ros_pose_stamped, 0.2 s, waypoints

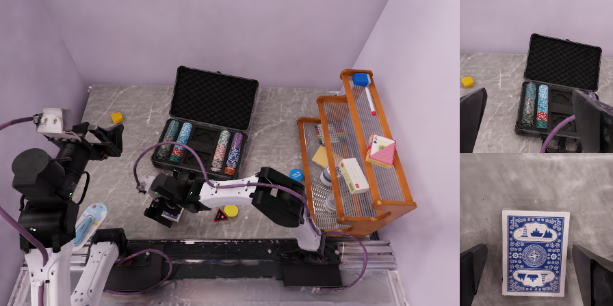R 151 173 32, 20 62 -76, 95 -30 0, 86. L 212 274 414, 99 -15 4, -16 -97 18, 86. Camera -187 -1 951, 52 -4 -85, -1 -100 4
right_pose: {position: {x: 0.1514, y: 0.1734, z: 0.0318}, orientation: {x: -0.757, y: -0.555, z: -0.279, w: 0.202}}
right_gripper: {position: 0.0857}
left_pose: {position: {x: 0.2121, y: 0.2743, z: 0.4143}, orientation: {x: 0.694, y: 0.009, z: 0.710, w: 0.118}}
left_gripper: {position: 0.0860}

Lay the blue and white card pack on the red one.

right_pose: {position: {x: 0.1524, y: 0.1703, z: 0.0288}, orientation: {x: -0.766, y: -0.544, z: -0.278, w: 0.200}}
right_gripper: {position: 0.0855}
left_pose: {position: {x: 0.2121, y: 0.2744, z: 0.4145}, orientation: {x: 0.694, y: 0.009, z: 0.710, w: 0.118}}
